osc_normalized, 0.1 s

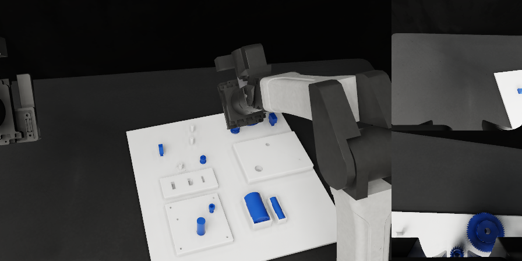R 488 -167 31, 64 11 -76, 17 -99 0, 30. L 342 251 218, 74 -1 -67, 1 -100 2, 74. Camera -126 4 706, 67 -8 -74, -13 -99 0

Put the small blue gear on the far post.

[0.000, 0.000, 0.000, 0.000, 0.000, 0.000, 1.00, 0.000, 0.000, 0.000, 0.000, 0.000, 0.000, -0.99]
